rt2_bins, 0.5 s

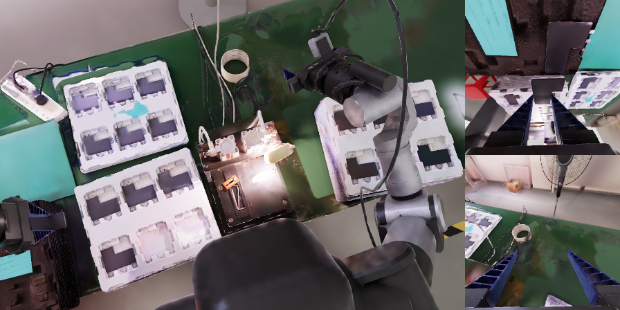R 539 -325 197, 80 20 -57, 26 -96 3, 103. L 338 400 164, -1 -26 -97, 100 -2 0, 38. Camera 129 -1 1085, 24 -8 -97, -31 -95 0

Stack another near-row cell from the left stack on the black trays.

0 128 128 128 128 128 128 0 140 149 129 128 128 125 202
